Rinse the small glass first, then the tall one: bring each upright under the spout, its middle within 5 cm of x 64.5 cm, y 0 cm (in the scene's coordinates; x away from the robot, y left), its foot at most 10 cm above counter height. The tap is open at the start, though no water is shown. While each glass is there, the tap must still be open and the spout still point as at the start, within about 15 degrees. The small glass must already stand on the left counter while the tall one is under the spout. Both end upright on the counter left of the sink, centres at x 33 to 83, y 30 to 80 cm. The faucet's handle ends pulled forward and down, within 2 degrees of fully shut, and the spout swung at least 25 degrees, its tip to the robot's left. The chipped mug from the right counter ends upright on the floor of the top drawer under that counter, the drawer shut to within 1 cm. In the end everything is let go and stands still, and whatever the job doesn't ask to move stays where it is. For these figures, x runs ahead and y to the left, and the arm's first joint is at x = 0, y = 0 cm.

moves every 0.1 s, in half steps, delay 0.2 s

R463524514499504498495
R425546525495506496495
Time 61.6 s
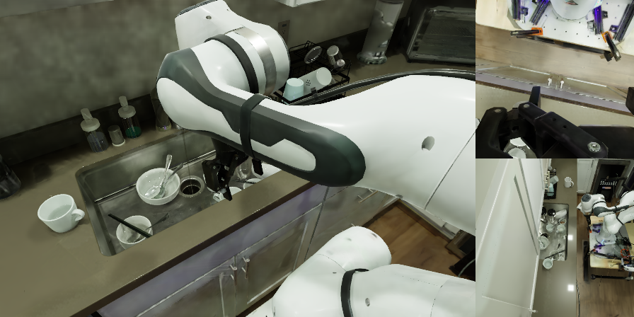C544 R505618354521597488429506430087e569560276

R385572539494510495489
R360588544490512492492
R345592550486514490485
R338590555486516490490
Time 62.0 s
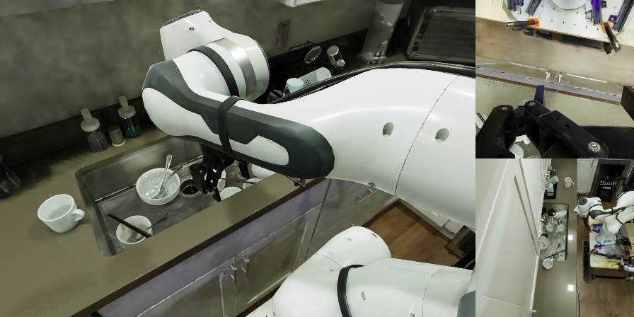C544 R493626358522597487427507432074e561555284

R335586557486518490484
R335584557486518490491
R336582556485518493484
R336582556485518493490
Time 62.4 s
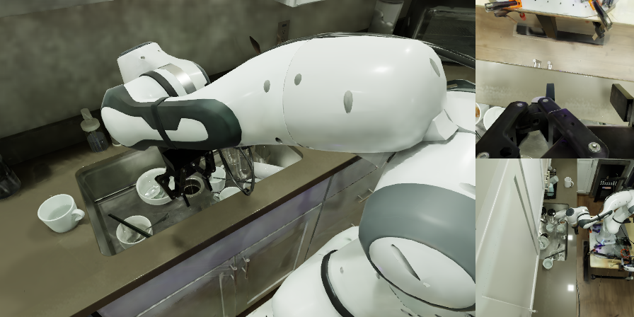C544 R472641365526595482424508436055e544549303

R341580555485516493484
R342580554488516494491
R359572550490514492486
R374562547493512493492
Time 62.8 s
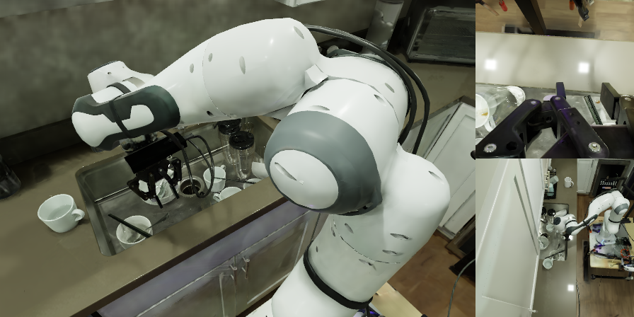C544 R451654372527593474420507441035e526552324

R411540537497508492491
R443520527498506494500
R473502517501504494500
R490490510501502494500
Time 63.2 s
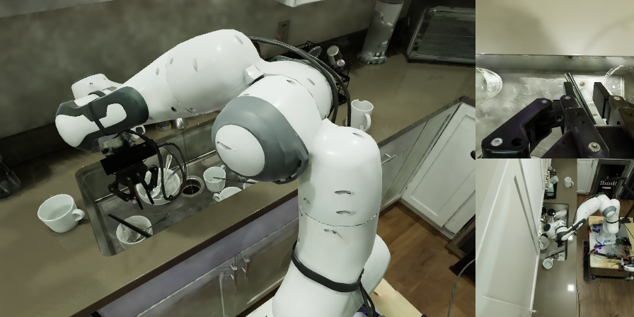C544 R436663377526592469417505444024e514558337

R498486504503502493500
R501488502503502493500
R503492500503500493500
R504494502503500493500
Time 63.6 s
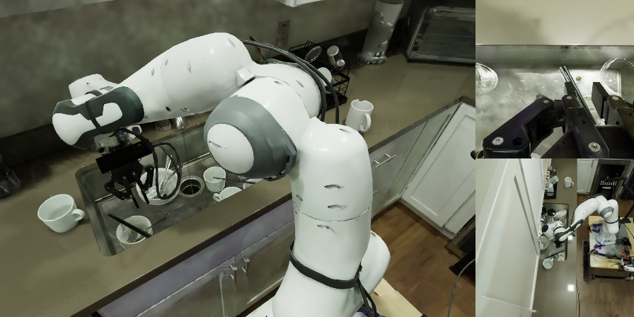C544 R434663378526592469417505445024e512560340

R501496502
hold
hold
hold
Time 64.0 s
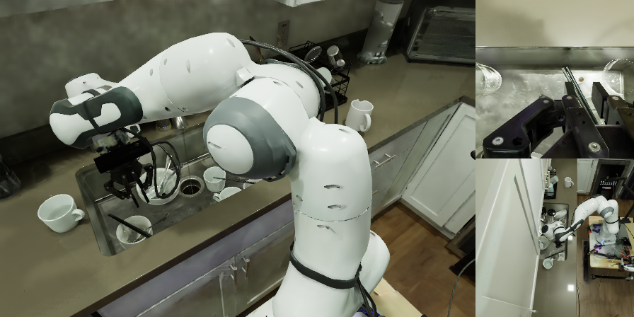C544 R434662378528591470417508445024e512560339

hold
hold
hold
hold
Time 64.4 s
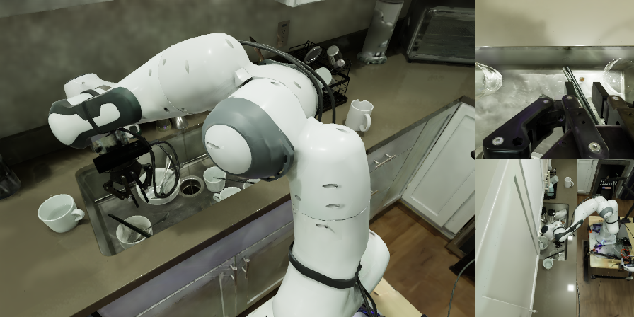C544 R434662378529591470417508445024e511561340

hold
R490536482496510508500
R478572464492518513500
R462618441488528521500
R456648426486536525500
R462656421486538525500
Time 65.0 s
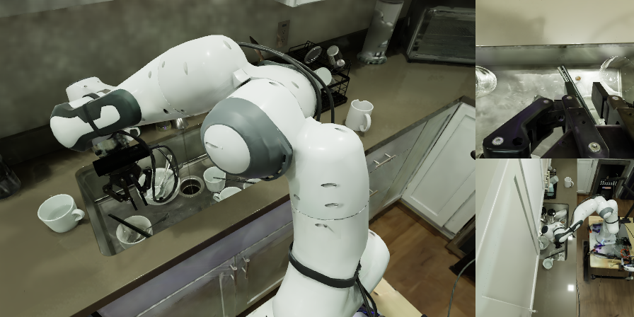C544 R431669376523591467414504449024e510562341

R469648424486538525500
R484626435490532521500
R495604447493528517500
R505564465495518513508
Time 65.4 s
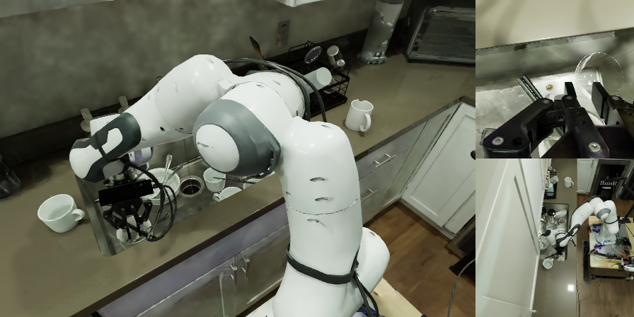C544 R425692365507590457407491465024e507565344

R508532480498510511508
R507508493500506510505
R505498497501504509500
R505496497500504507500
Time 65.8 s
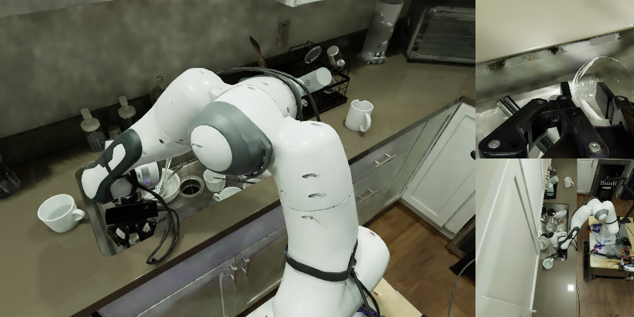C544 R425701361503589455405488470032e505567346

R505496497500504507500
R507496495500504507500
R507496495500504507500
R508494497500502507500
R509492499
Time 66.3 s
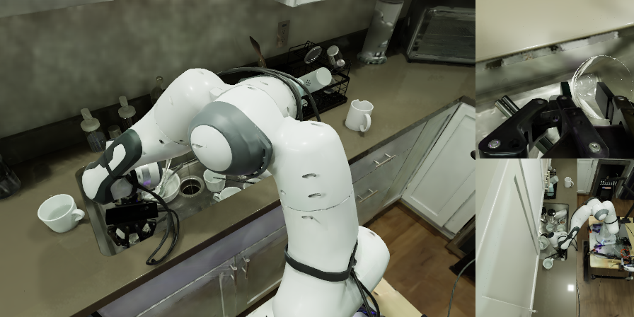C544 R425701361501589455405487471032e506567346

R507492500
R503494498
hold
hold
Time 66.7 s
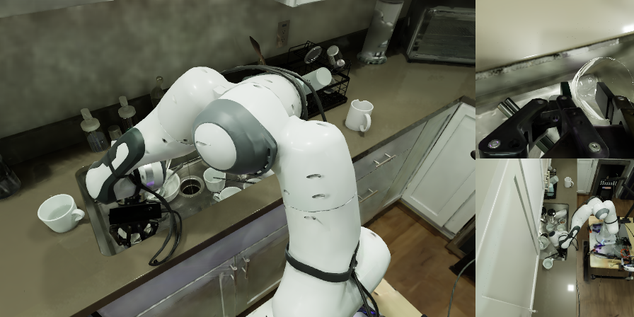C544 R426700361499590456405485472032e507565345

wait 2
R498502501
R498502501
R498502501
R498502501
R498502501
R498502501
R499534496
R500566490
R500570490
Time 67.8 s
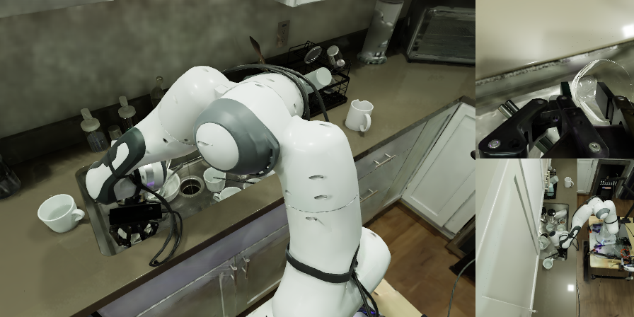C544 R426700361499590456405485472032e507566346

R499562488
R497538492
R494516495
R493504497500500500468
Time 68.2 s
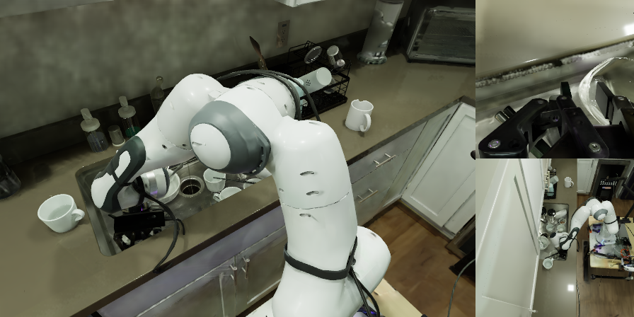C544 R427709360499589455405485472032e505568348

R492498499500500500468
R492498499500500500472
R493498497502498499481
R493496497502498499491
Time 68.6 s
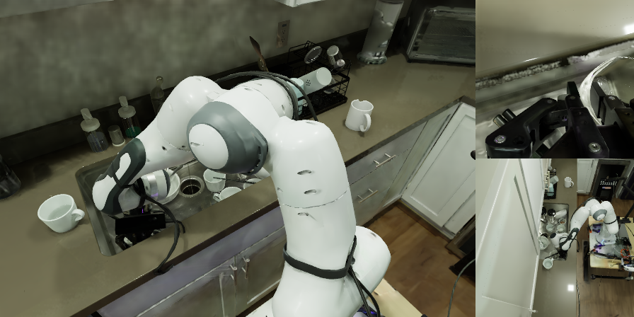C544 R427710360498589455405485473009e504569349

R494496499502500499493
R498450511502500499493
R500406522499502498493
R508354533502508499493
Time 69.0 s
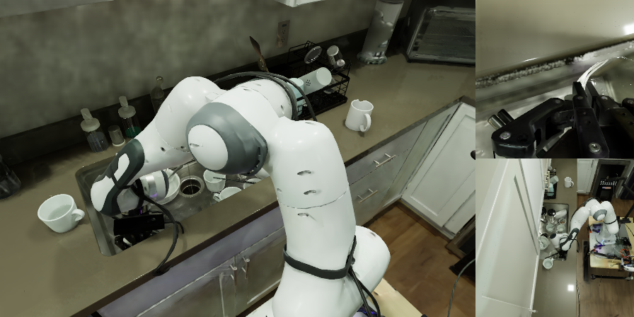C544 R426709359498590456405484472006e505568347

R516318540502514499493
R535302544506530501493
R554302543507542500493
R582324550507554500493
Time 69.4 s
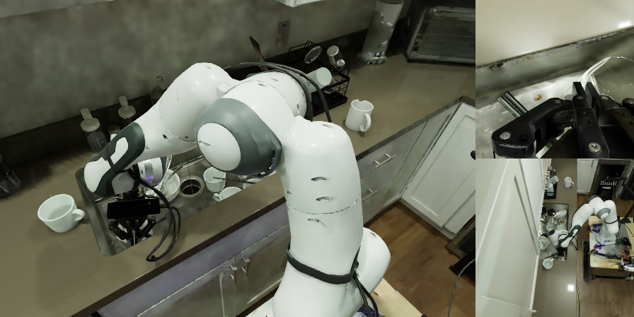C544 R424689365495590457404483476006e512561341

R605350553509562499493
R630400575506570498493
R647442592503576498493
R655484607500578497493
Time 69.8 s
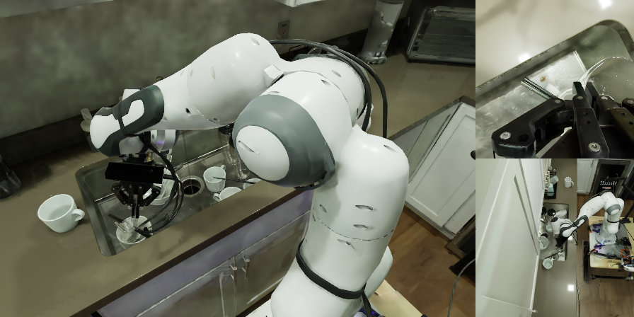C544 R433665376482592465402481503006e525552329

R653514618500578497493
R642532623500578497493
R632540623499576498493
R610540626498576501493
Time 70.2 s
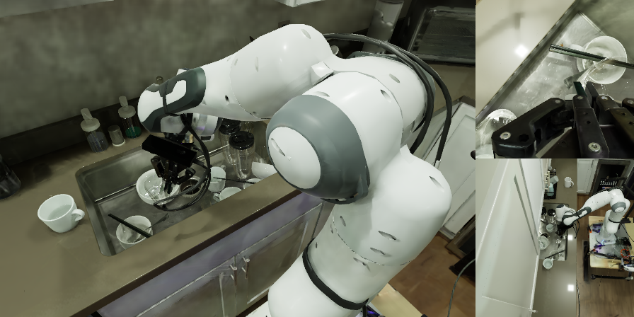C544 R455664395470592474410482539006e534549323

R592538631497576502493
R550540638496572505493
R518542644495570506493
R469538634492558510493
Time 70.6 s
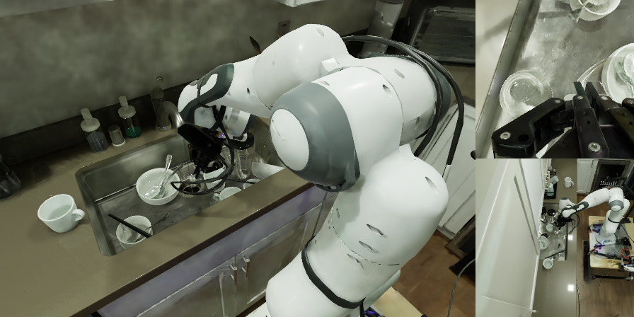C544 R471669414461591488431480570006e535550327

R433534627494550512493
R438526592494532509493
R453518562495520506493
R472508534497512502493
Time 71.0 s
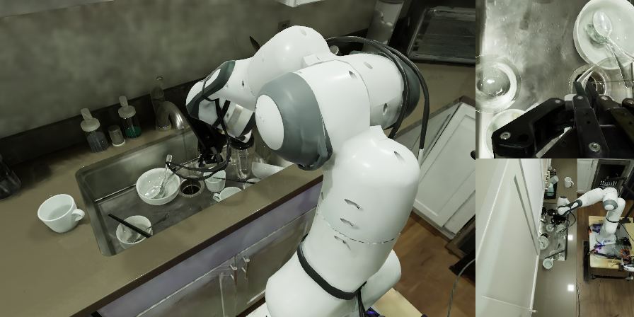C544 R467674431454589497452478585006e532553337

R486500522498508501493
R491494516498506501493
R494494512
R492496510
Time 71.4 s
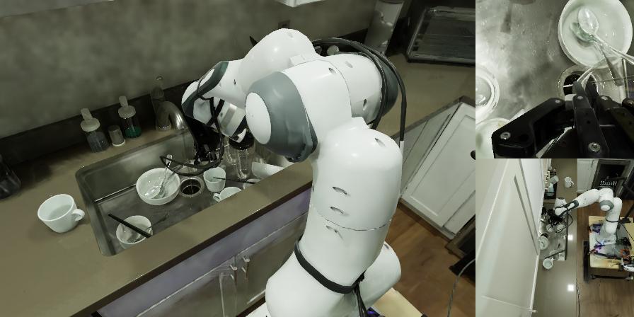C544 R464676434453588497455479587006e530555341

R495498506
R496502505
R500502503
R502502503
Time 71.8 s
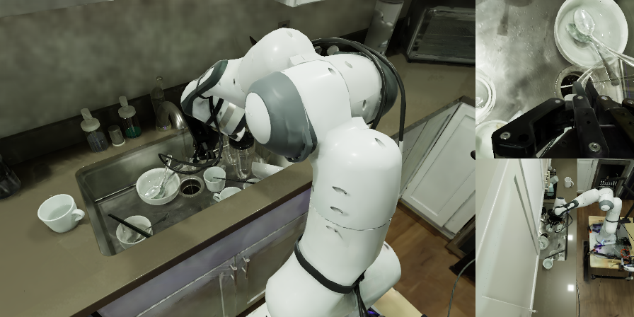C544 R463675434453588498456479587006e529555342

hold
hold
hold
hold
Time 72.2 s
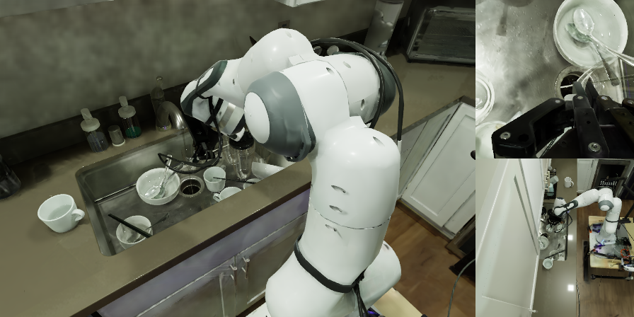C544 R463675435453588498457479588006e529556342

hold
hold
R511490456501498494493
R521480415500496490493
R520470364501490484493
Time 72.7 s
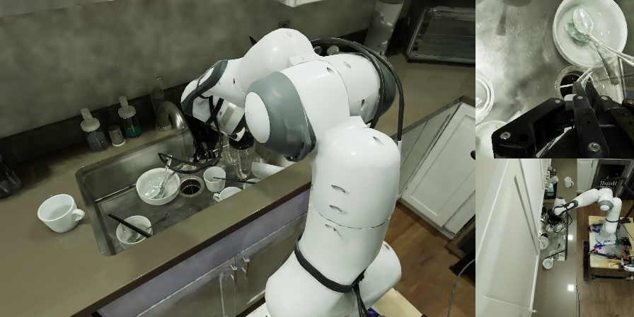C544 R463675435453588498457479588006e530555341

R519458328503484481493
R490448307506474484493
R467444299506464488493
R449448304504458492493
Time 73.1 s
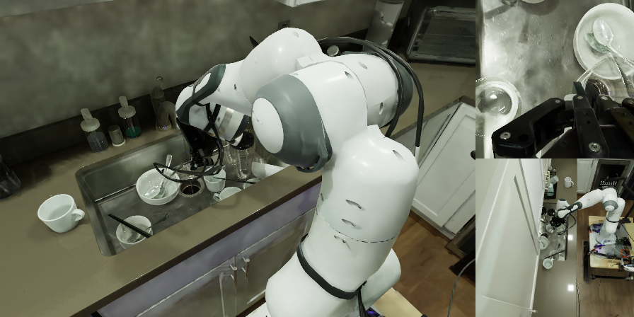C544 R461672418458591494449482584006e532552331

R442452316504456492493
R440458330503456493493
R437460339504456495493
R434462346504456495493
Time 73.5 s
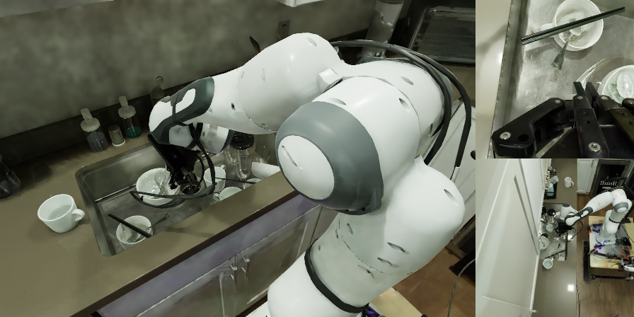C544 R448664391461591486432482571006e536549316

R432464350504456495493
R426466356504456495493
R419466364502458496493
R409468373502460496493
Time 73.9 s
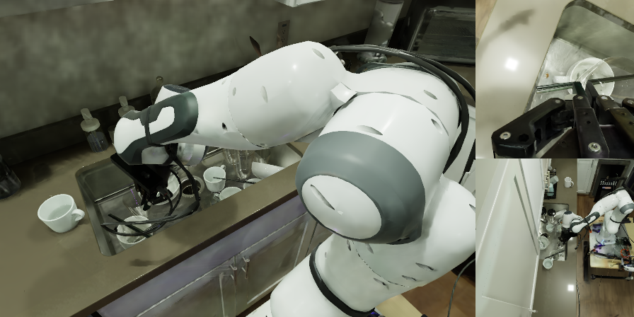C544 R434659367466591479418481553006e537548310

R402470381502462496493
R393478389501464494493
R383484396501466494493
R375492404499470496493
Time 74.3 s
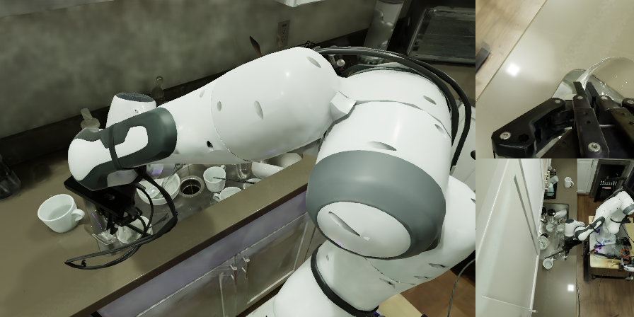C544 R419654347470592474409480536006e534549310

R367498410499472496493
R364504417498474494493
R360506422499474496493
R373518433499478496493
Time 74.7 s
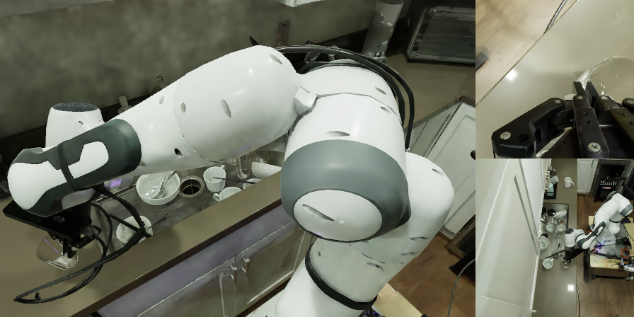C544 R401652331475592470404481522006e525551316

R388526444499480496493
R425546467499488496493
R456560487499492496493
R482562503
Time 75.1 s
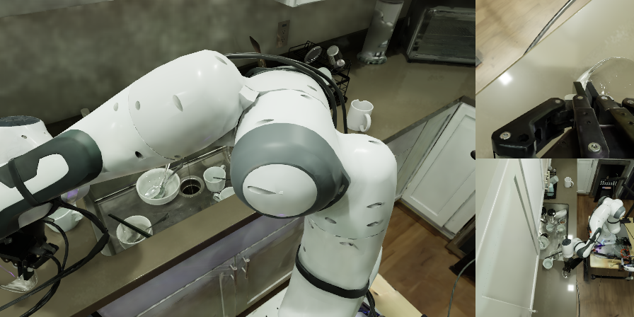C544 R385654321478592467403481512006e513555324

R494558509
R499540508
R500524507507498500493
R500514507508498501493
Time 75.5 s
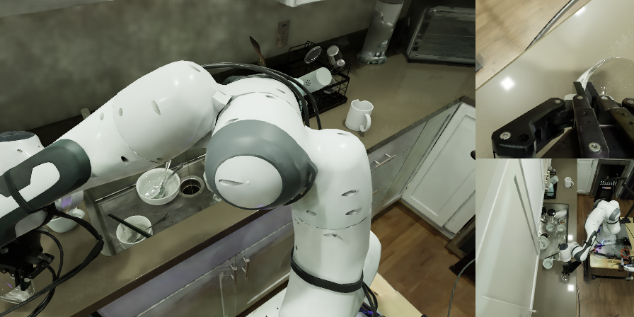C544 R383662321480591464402484513006e507559328

R502508506508498501493
R503508505508496501493
R505508504507496500493
R505508504507496500493
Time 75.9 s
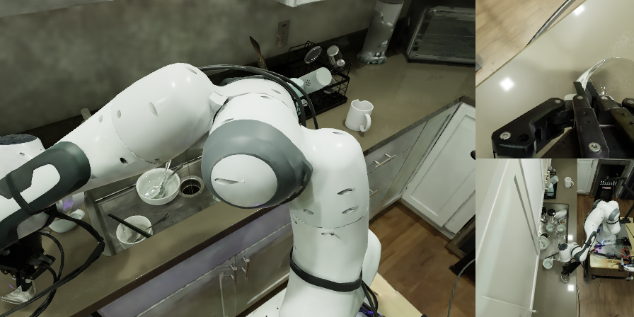C544 R383663321479591464402483513006e506559328

R505508504507498500493
R505506504
R505504504
R506502501
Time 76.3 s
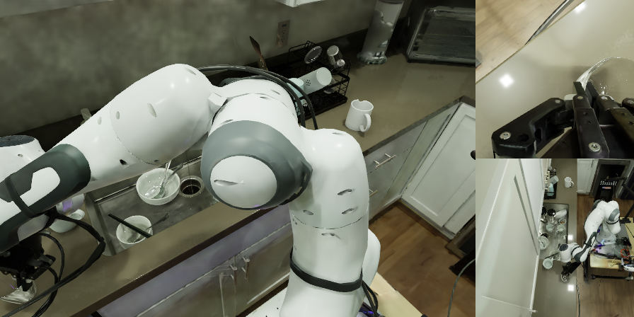C544 R383663321480592466402483511006e506559328

R506500501
R504498502
R503498500
R503496500
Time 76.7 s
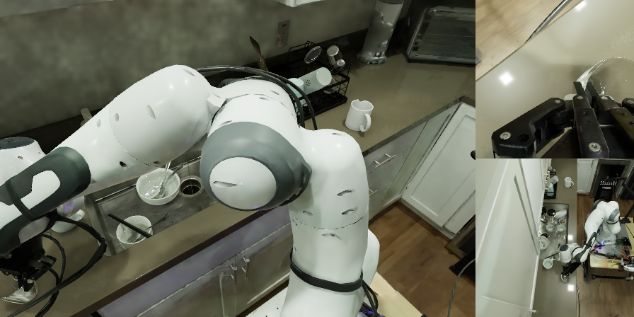C544 R383664321480592467402483511006e506559327

R503496500
R503496500
hold
hold
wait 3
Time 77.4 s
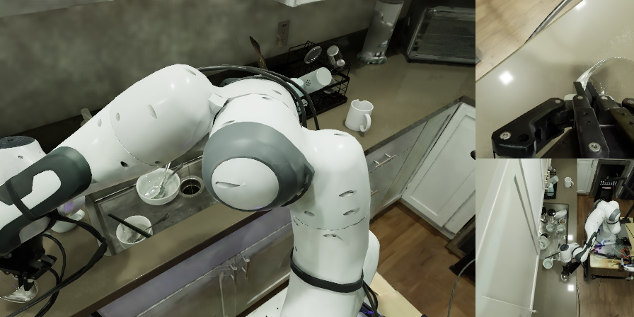C544 R383664322480592467402483512006e506559327

R500500500498500501529
R500500500498500501529
R500500500498500501527
R500502497497500500518
R506468505497498500509
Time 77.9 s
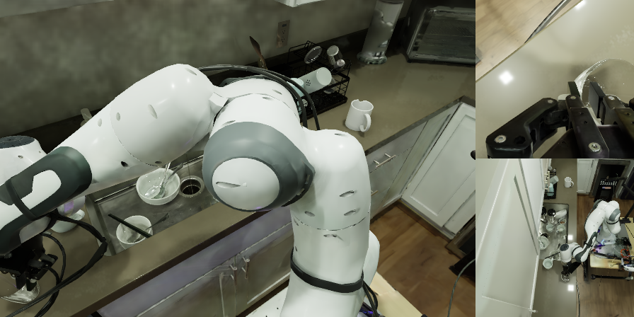C544 R383663322479592468402482512027e507559327

R512430514
R538420534497496500500
R564420550496494498500
R605452573493488497500
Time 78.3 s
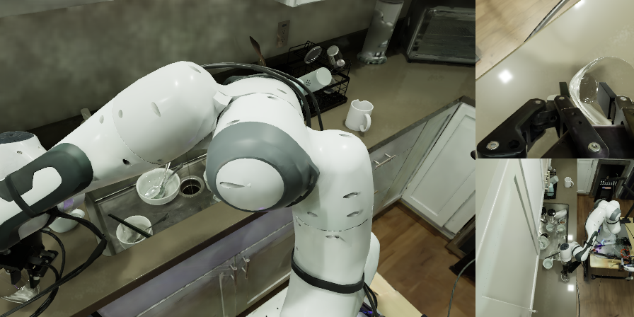C544 R384658324479593469402482512036e510557326

R639484591493484497500
R659504599493484497500
R666508599493482497500
R662502592494482499500
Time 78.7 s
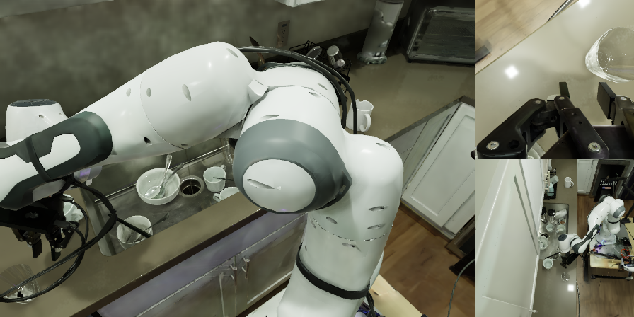C544 R400652338482593467402484508036e519553322

R657496585494482502500
R652494582494482502500
R649494581494482502500
R648494582494482502500
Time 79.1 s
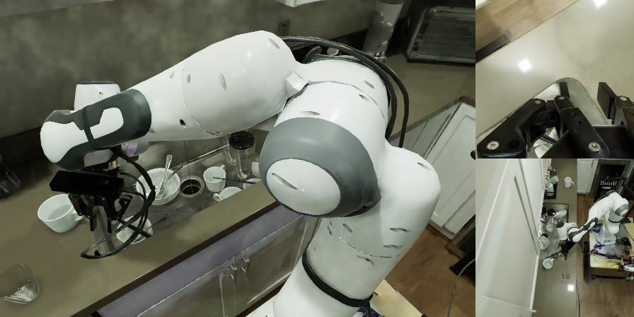C544 R424653355486593465401486501036e528550319

R648496587494482502500
R649500591494480499500
R648502594496480498500
R645512596496480498500
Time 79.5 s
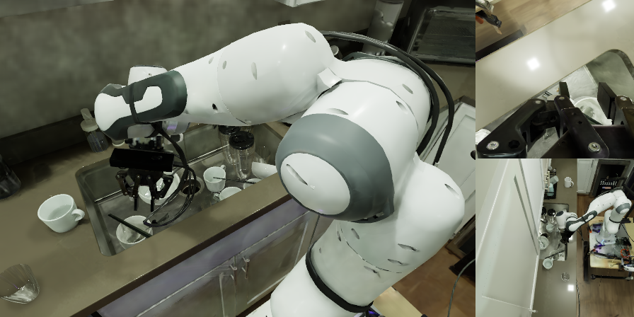C544 R446653370488591462401485496036e534549317

R641520597496478498500
R636536598496476498500
R630552599495476496500
R613582599492474496500
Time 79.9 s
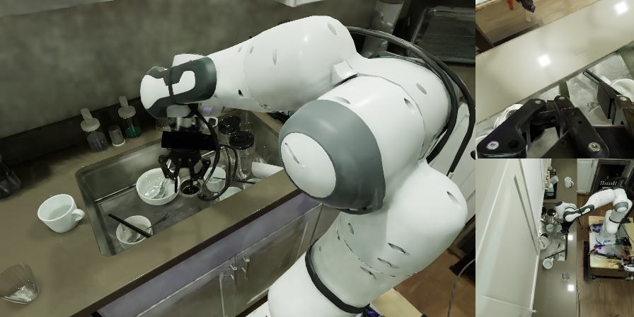C544 R469654386491592461402485489036e537549320

R598606598492474496500
R570632593492474496500
R549652591493474497500
R527650574495478496500
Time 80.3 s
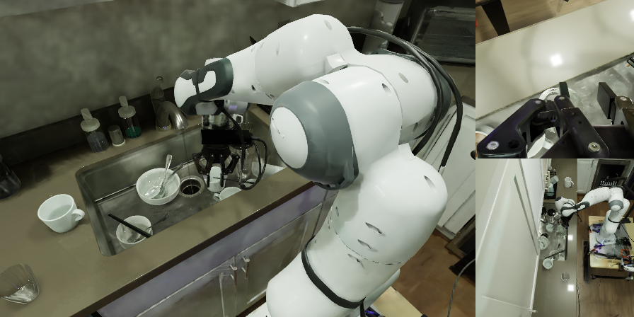C544 R487667398496591458403487481036e535551329

R512642560496482498500
R500598542496488498500
R492556527497492500500
R492524523500492500500
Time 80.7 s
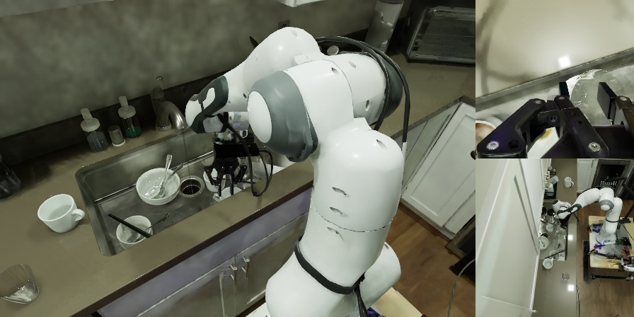C544 R491687404500590456404487475036e530556342

R492506520501492502500
R494502519501492502500
R494504516501492502500
R495504513500494500500
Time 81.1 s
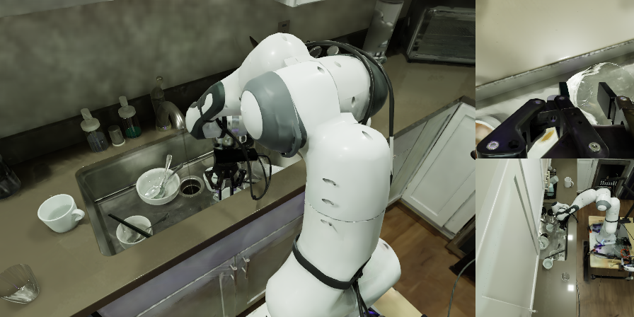C544 R491690405500590456404488475036e528558346

R495504513500494500500
R496506512
R497506509
R499508506
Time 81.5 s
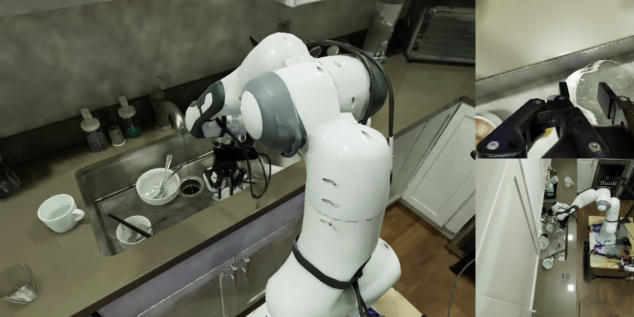C544 R490689406500590457404487473036e528558347

R500506503
hold
hold
R503496498
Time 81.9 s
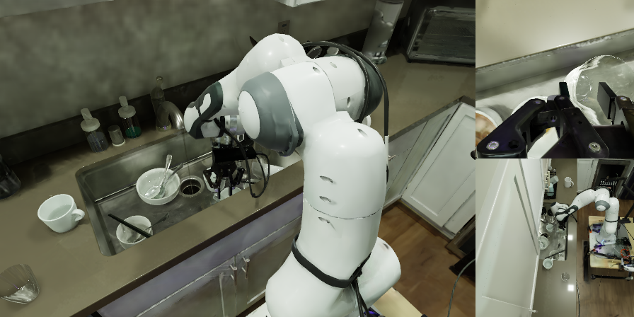C544 R490691407501590456405488472036e527559348

R502494496
R502494496
R501494494
R499496496
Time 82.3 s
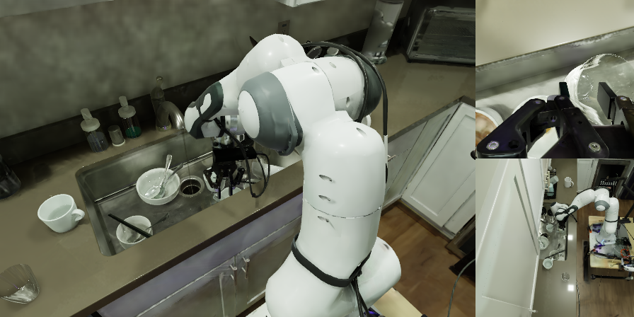C544 R490691407501590456405488472036e527559348

R500496497
R500496497
R502496499
R503532493
R502566489
R501574487
R500572490
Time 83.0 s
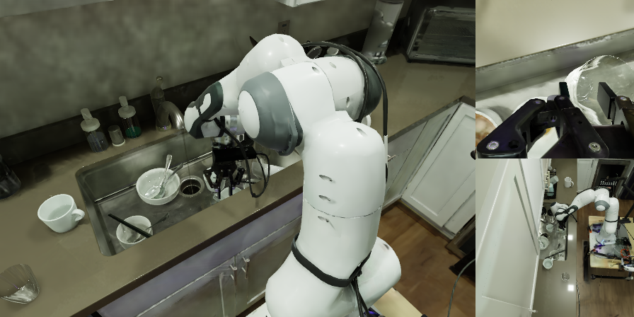C544 R490692407501590455405488472036e527560349

R498552494
R497534500
R496520501504500502464
R497514502505500504464
